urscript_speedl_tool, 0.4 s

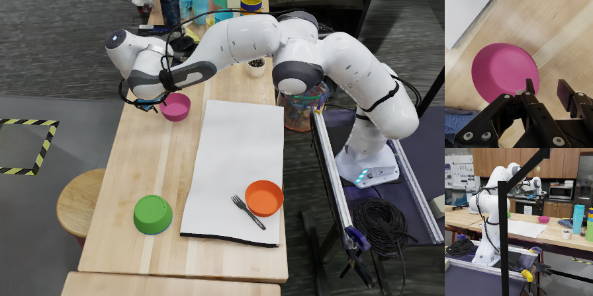R -223 915 883, 20 96 18, -73 27 -62, 36. Camera 1012, 0 80 61, 100 0 0

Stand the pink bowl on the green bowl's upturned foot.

speedl(in_tool([0.001, 0.002, 0.000, -0.01, 0.00, 0.01]), a=5)
rq_move(151)
